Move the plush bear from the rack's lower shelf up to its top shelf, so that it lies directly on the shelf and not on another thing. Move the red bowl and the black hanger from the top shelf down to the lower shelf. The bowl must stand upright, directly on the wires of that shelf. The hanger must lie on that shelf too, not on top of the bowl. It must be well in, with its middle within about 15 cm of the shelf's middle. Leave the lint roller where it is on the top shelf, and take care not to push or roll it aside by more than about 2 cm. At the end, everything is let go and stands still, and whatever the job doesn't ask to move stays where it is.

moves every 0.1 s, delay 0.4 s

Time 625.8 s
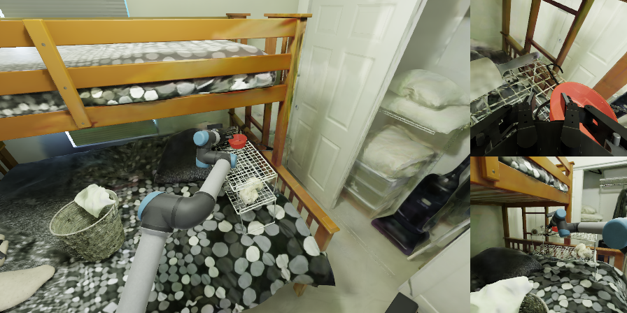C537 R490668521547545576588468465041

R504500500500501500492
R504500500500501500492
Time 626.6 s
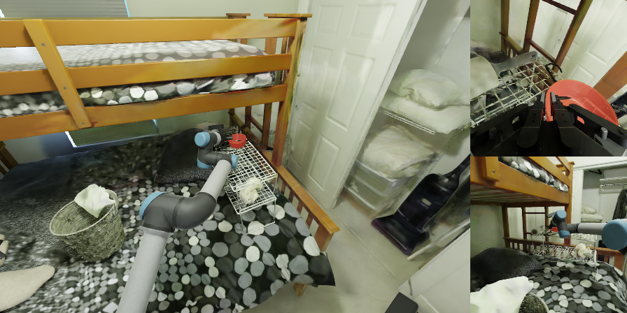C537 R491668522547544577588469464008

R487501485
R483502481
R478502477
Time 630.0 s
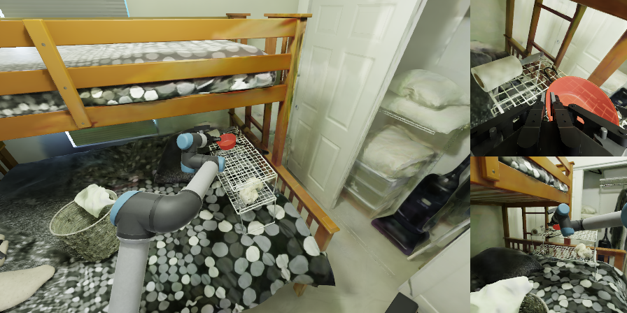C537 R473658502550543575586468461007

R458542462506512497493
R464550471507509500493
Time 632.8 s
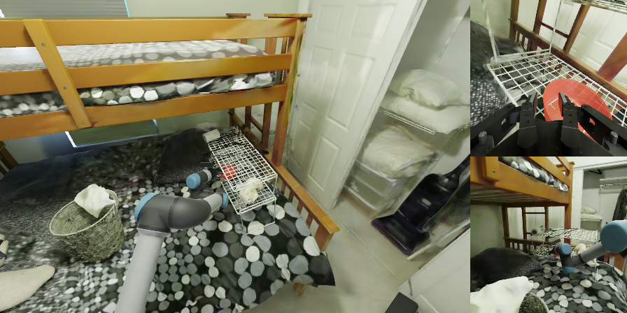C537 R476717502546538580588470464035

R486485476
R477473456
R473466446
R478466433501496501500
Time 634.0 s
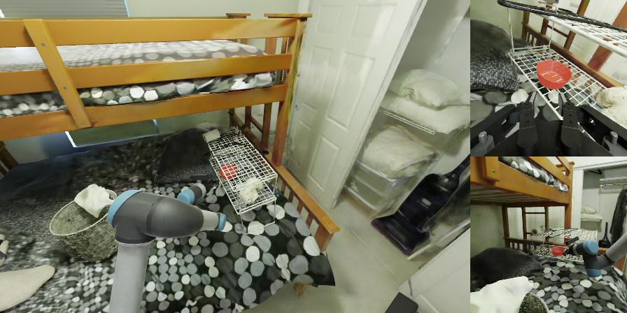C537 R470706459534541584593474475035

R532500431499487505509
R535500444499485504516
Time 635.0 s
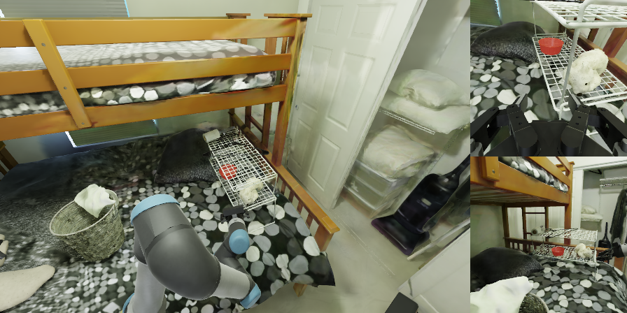C537 R501709411485547587597489522067

R536497511503485501500
R532497511503487501500
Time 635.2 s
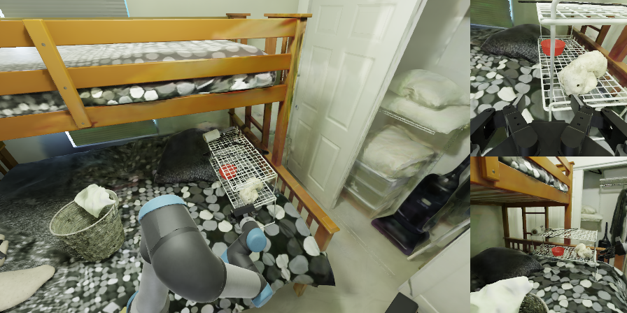C537 R509709413474545585594490534074

R530498510503488500500
R524499509503491500500
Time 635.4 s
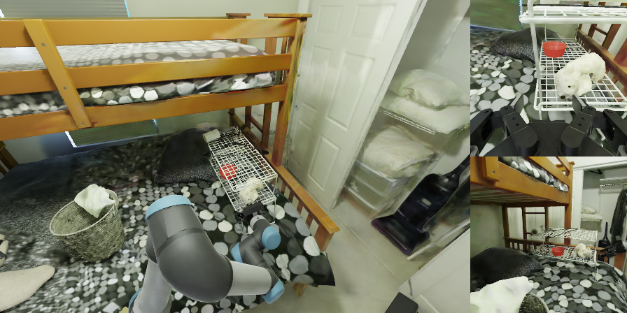C537 R513709415467544584591490540079

R520498507503492500500
R510499504502496500500
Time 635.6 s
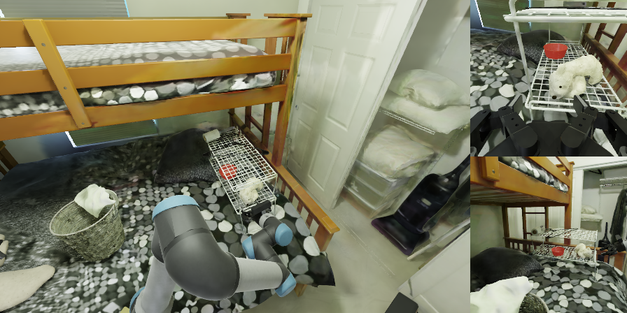C537 R520708417459542581587491548082

R505498502
R500499500
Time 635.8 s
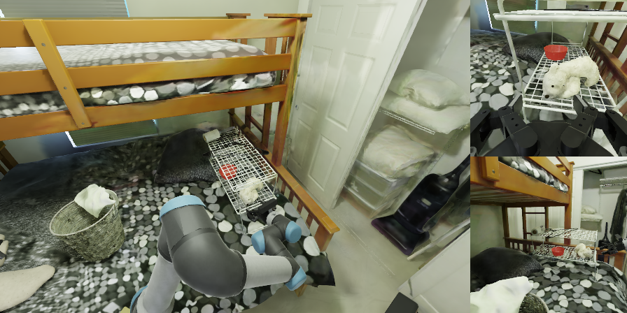C537 R525708418454540579583490554082

hold
hold
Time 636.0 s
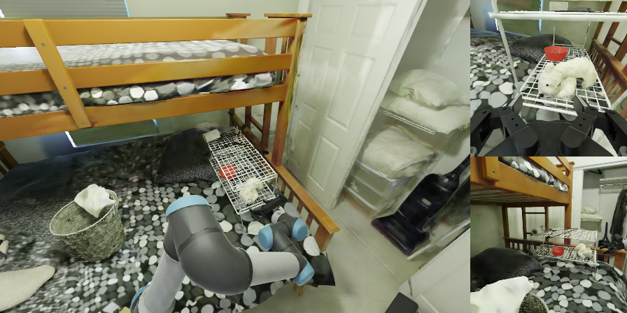C537 R528708420450539577581489558082

hold
hold
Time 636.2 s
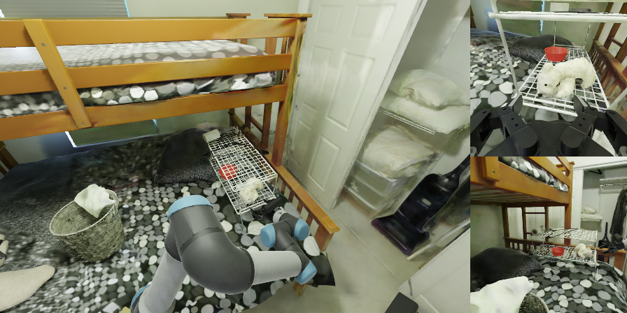C537 R529708420449539577580489558082

R494502507
R488505515
R480510526500501500500
R476513531
R476515531
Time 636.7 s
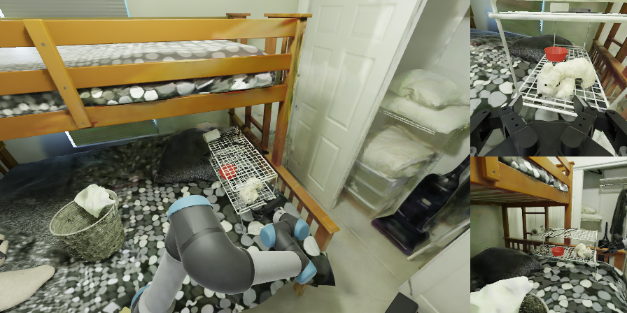C537 R529708420449539577580489558082

R478515528
R484512521
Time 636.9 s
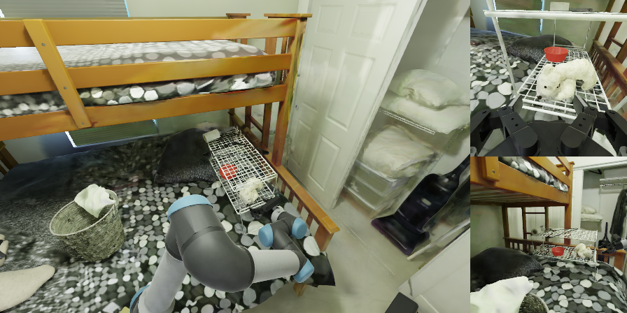C537 R527709423450539577581488558082

R488509517
R494505509499500500460
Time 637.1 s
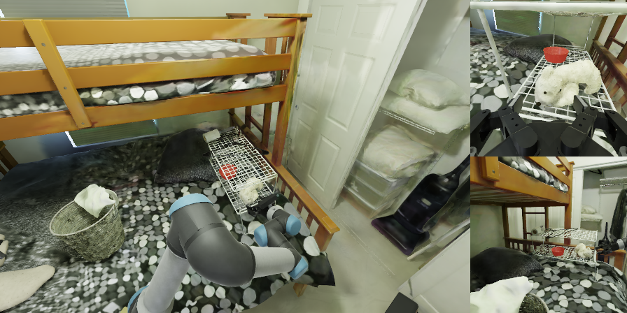C537 R521712430451539578581488557082

R496503505499500500460
R498501501500500500460
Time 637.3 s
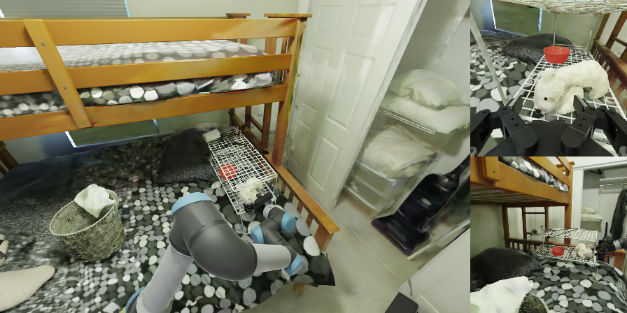C537 R518714434451539578581488557082

R498500501500500500460
R498501501500500500460
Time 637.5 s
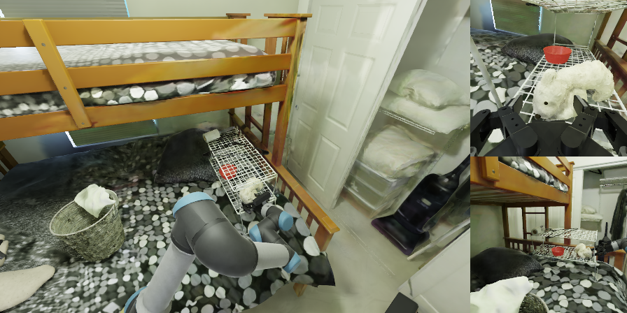C537 R518715436451539578581489557081

R498502501499500500460
R498501500500500500460
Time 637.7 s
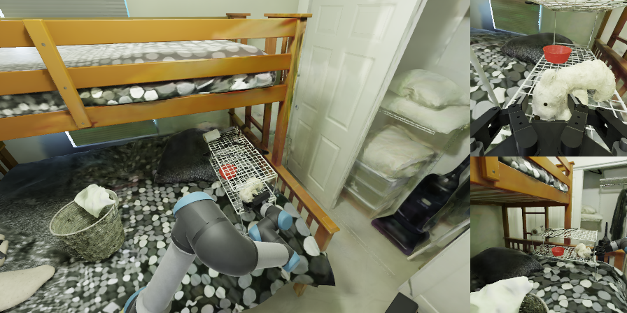C537 R517715436451539578581489557056

R498500500500500500460
hold
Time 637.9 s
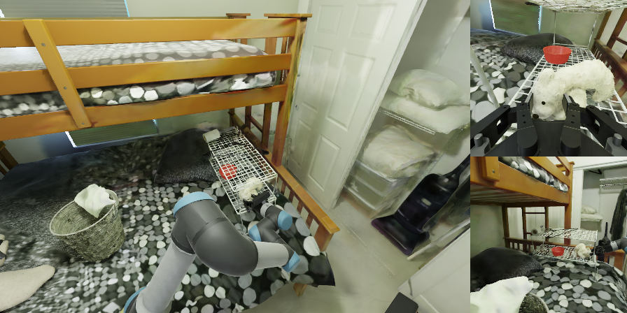C537 R517715436451539578581489557046

hold
hold
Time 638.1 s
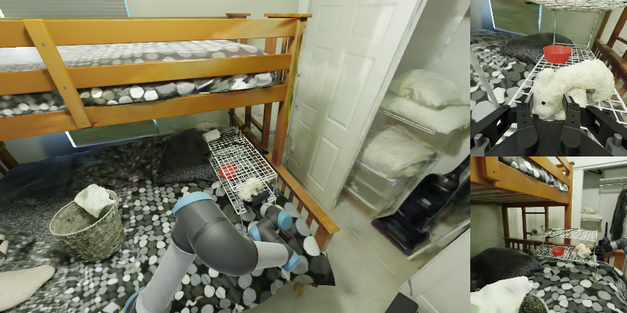C537 R517715436451539578581489557046

hold
hold
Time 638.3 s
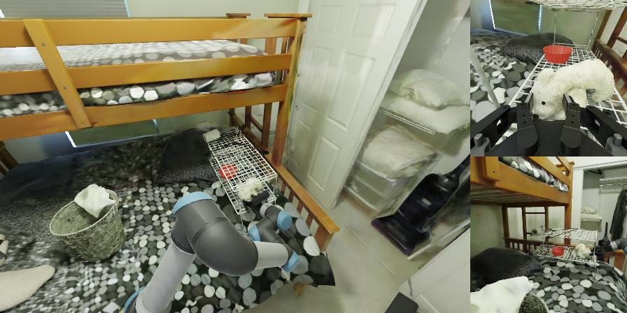C537 R517715436451539578581489557046

R500500500
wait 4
R501496498
R503492496
R504482491501501500490
R504474488501502501490
R505469475501505501490
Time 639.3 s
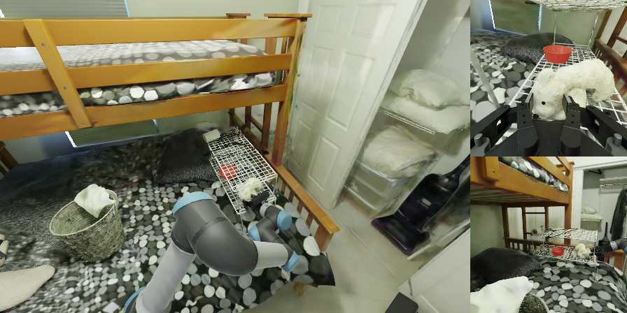C537 R517715436451539578581489557045

R507469465501508501490
R507475453500511500490
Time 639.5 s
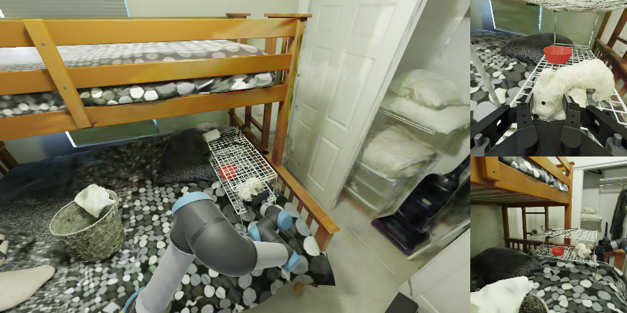C537 R517714436451539578581489557045

R507480449500512499490
R505488452499511499490
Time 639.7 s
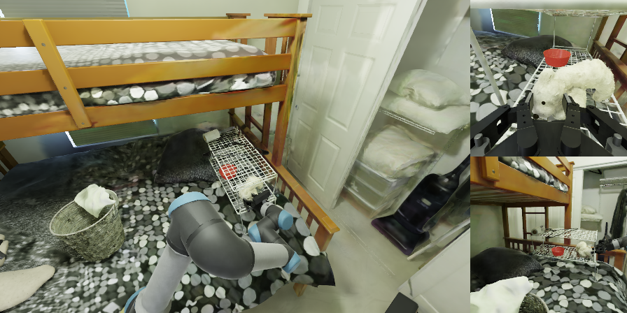C537 R517708432452538579583489555045

R505491458500510499490
R503495476500506500490
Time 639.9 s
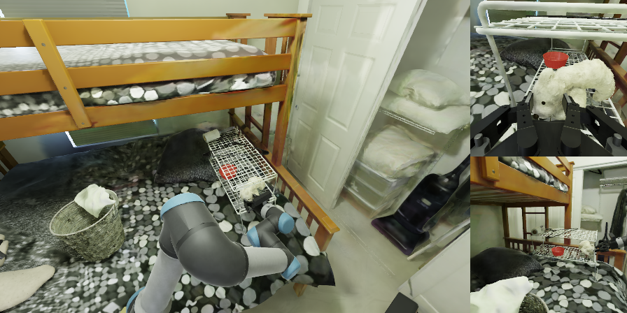C537 R518704426456538581585489552045

R503496489500503500490
R502498499
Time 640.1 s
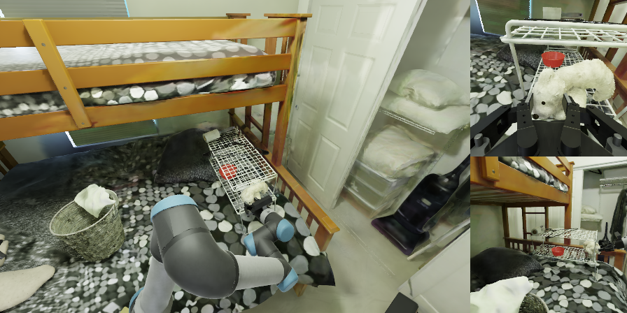C537 R519701417462539584588489545045

R502498499
R502498499
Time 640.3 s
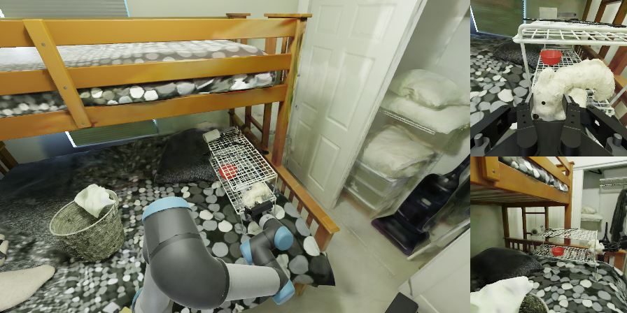C537 R519700411466539586591489540045

R502498499
R502498500
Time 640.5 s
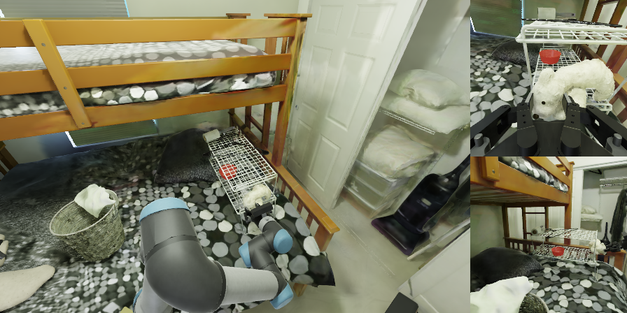C537 R520700409467539586591490539045

R501499500
hold
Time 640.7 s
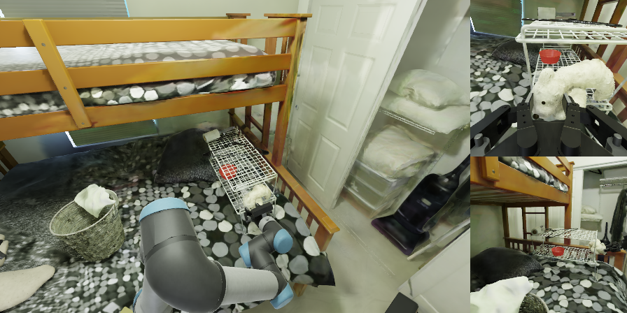C537 R520700409467539586591490539045

hold
hold
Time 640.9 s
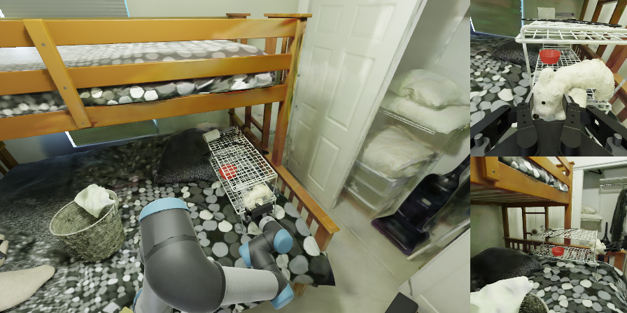C537 R520700409468539586591489539045

R502497493498505503490
R504494486495511505490
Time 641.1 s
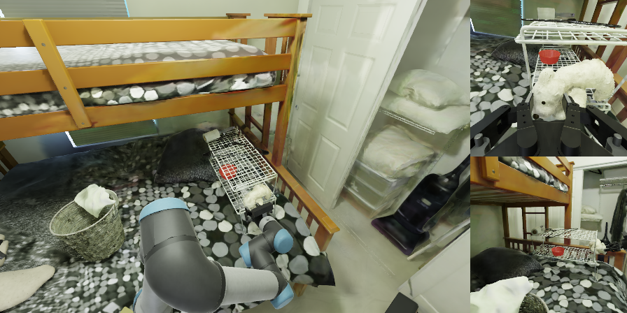C537 R520700409468539586591489539045

R506486479493517507490
R507481478493519506490
R506461476497524501490
R505447476500528496490
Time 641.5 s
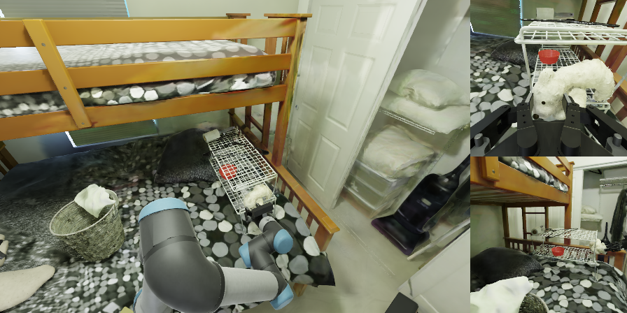C537 R521699407471540587594493534045

R500431484505528491490
R497428493507524490490
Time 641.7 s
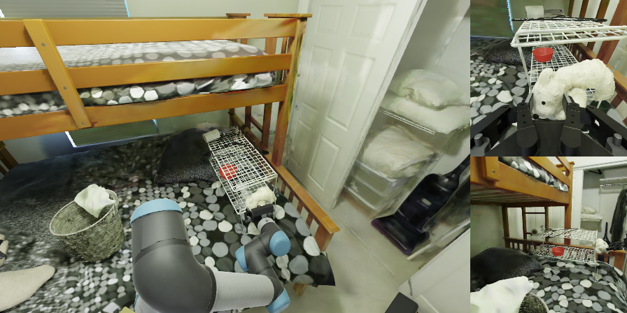C537 R521697404478543588596497526045

R490435510509516491490
R485444521509510493490
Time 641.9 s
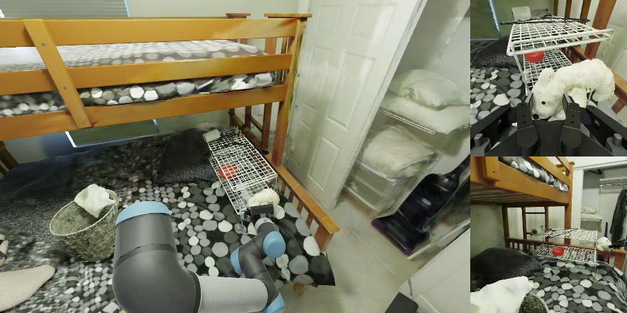C537 R523686399496544590600496507045

R477460541507502497490
R472470553506498500490
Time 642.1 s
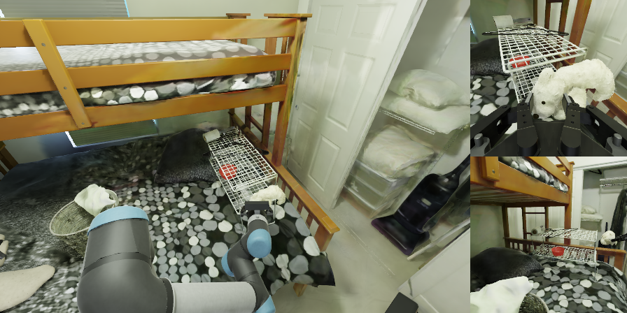C537 R523677397509541591599491494045

R468485565504494503490
R467494568503493504490
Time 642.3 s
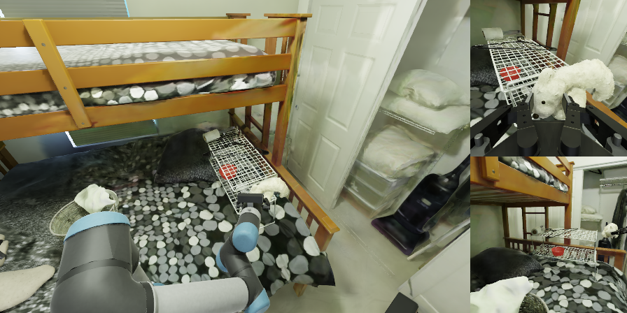C537 R521662400522534592597485482045

R469507564501493504490
R473515556500494503490
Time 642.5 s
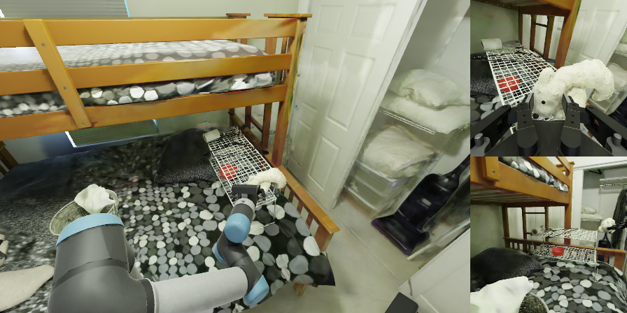C537 R517657406523530593597485481044

R482527539500496502490
R488533527500497502490
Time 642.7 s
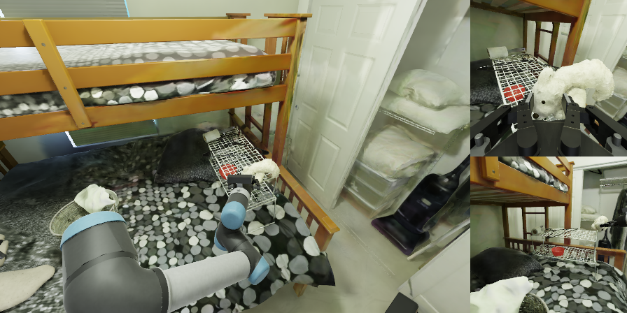C537 R512654417519528594598487484044

R494532512
R496527505
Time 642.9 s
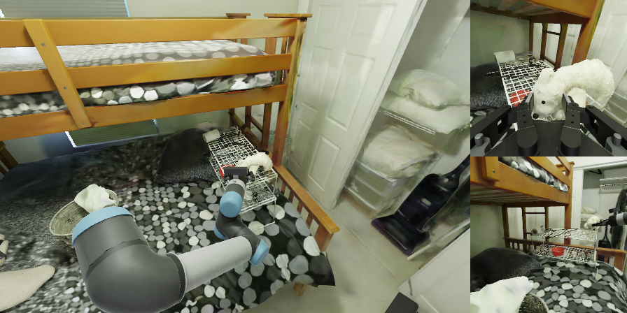C537 R505656431513528595599490489044

R498515501500500500537
R499509501499500500537
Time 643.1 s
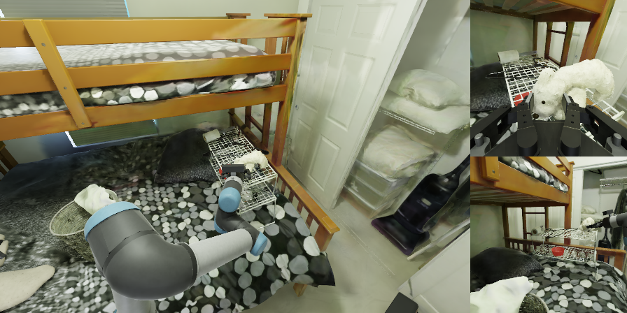C537 R503661436511528596599490491044

R499504502499500500537
R499504501499500501529
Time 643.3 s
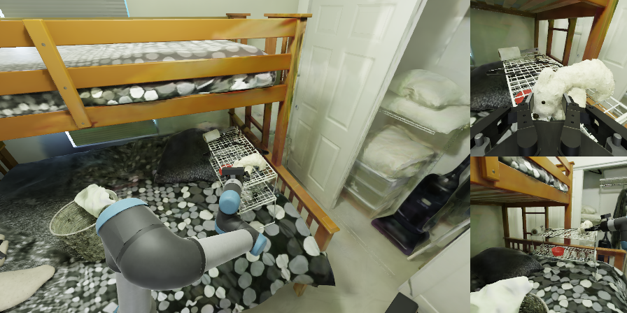C537 R502664437510528596599491492044

R499503501500500501516
R499503501
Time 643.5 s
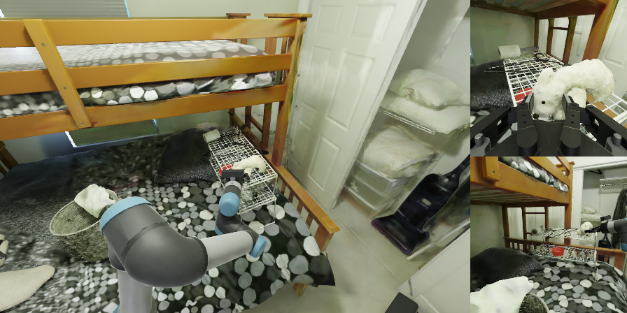C537 R502666437510527596599491492053

R499503501
hold
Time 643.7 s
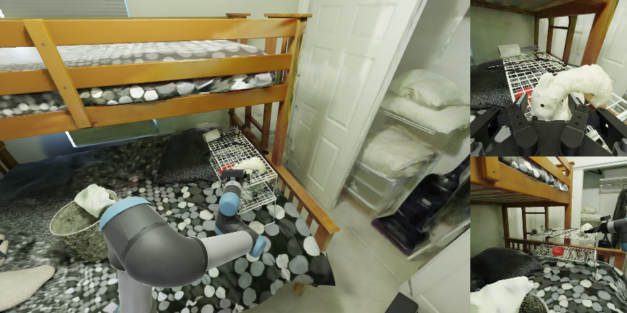C537 R502666437510528595599491492078

hold
hold
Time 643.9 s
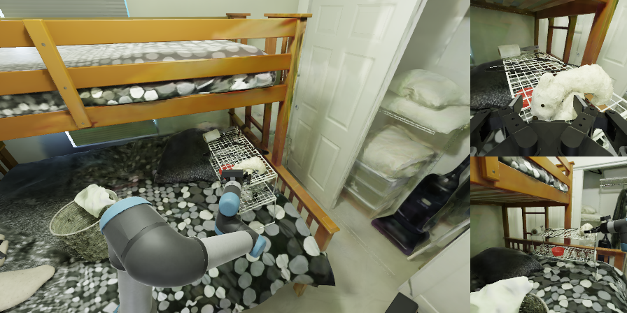C537 R502667437510528595599491492082

hold
hold
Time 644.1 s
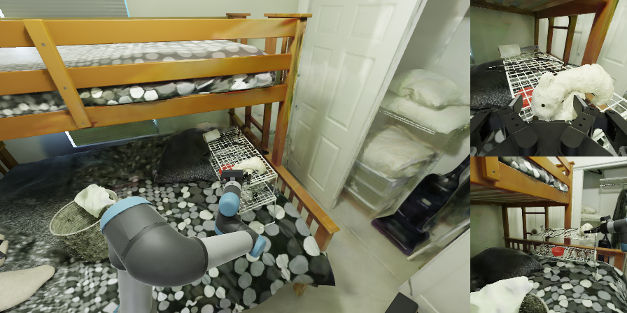C537 R502667437510528595599491492082

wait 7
R499493487
R498487474
R495482464500500498500
R494481465500500496500
R490485477500500492493
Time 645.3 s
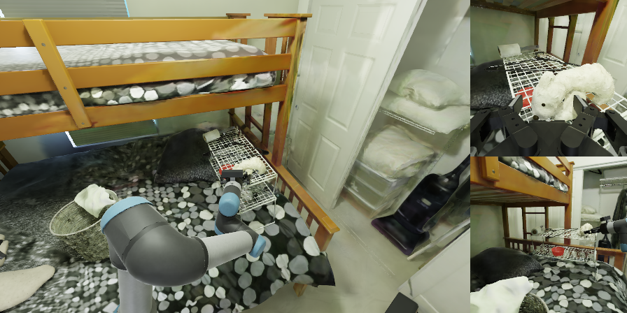C537 R502667437510528595599492492082

R488490488499500489493
R482497504499499483483
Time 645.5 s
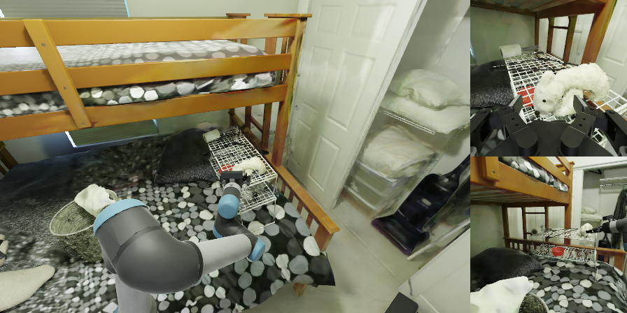C537 R501665432510528595599492492082

R477499511498498478489
R469504525498497470477
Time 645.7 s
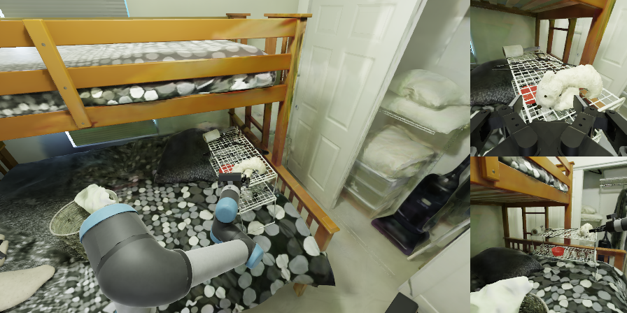C537 R499662425511528595599488492081

R465507534497497466486
R462511544497497463475
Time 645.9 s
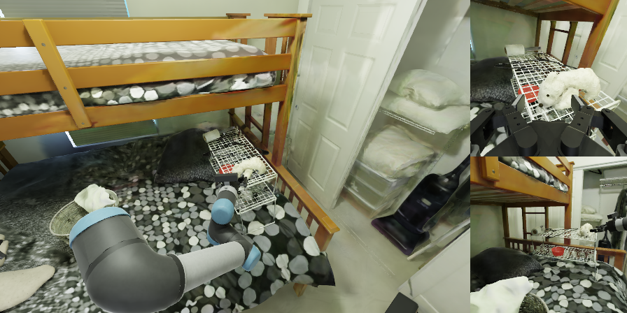C537 R496661425513528595598479493073

R463512547496497463487
R463514550496497462487
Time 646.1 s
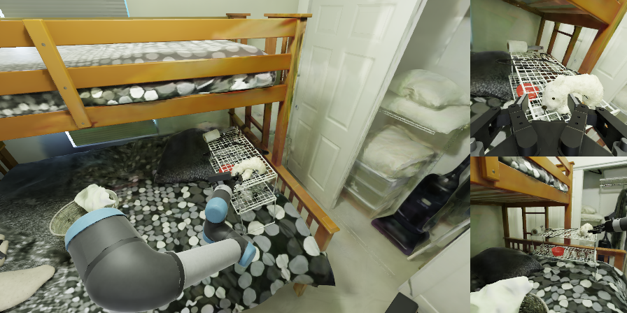C537 R493662427515527595594467494063

R463515552496496462500
R463516554496496462500
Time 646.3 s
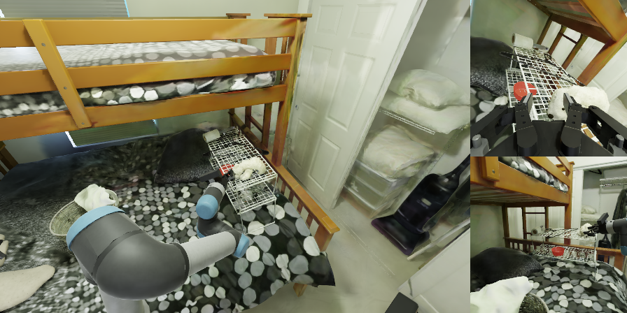C537 R486664434519525595585447497049

R463516554496496463500
R465515552496497465500
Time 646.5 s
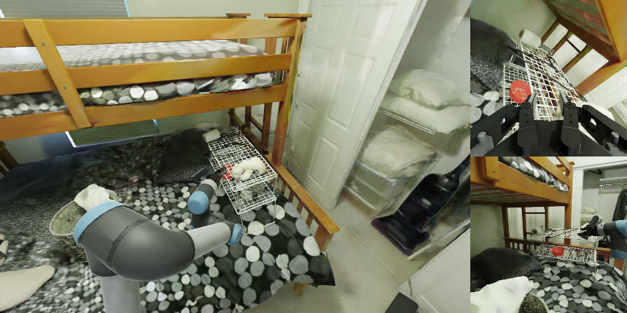C537 R478667445524522595566425501037

R467514548496497467500
R474511540497498473500
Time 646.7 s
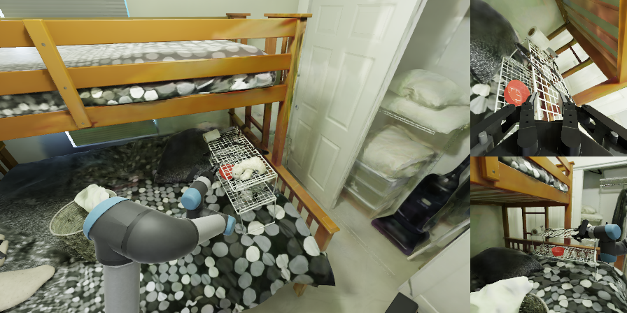C537 R472669452526519595552414503035

R478509532498498478500
R489504518499499488500
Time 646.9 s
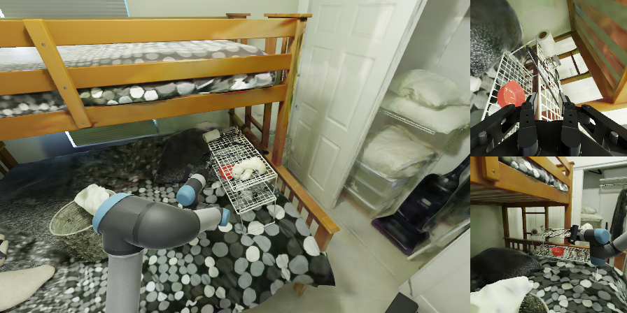C537 R464673464528514595525403507035

R495501508500499494500
hold
